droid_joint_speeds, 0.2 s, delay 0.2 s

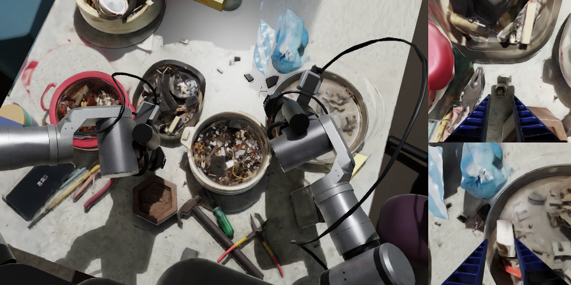R joints -57 -15 43 -56 -28 50 -38, 565 -22 42, 58 20 -79, -2 -97 -26, 44. L joints -47 65 -66 -109 55 65 28, 332 242 29, 17 0 -98, 0 -100 0, 35. Camera 141 4 1126, 25 9 -96, 34 -94 0

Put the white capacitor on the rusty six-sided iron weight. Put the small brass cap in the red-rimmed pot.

[-0.03, 0.03, 0.00, 0.20, -0.14, -0.16, -0.21, 0.58, 0.02, -0.05, -0.02, 0.08, -0.04, -0.04, 0.01, 0.67]
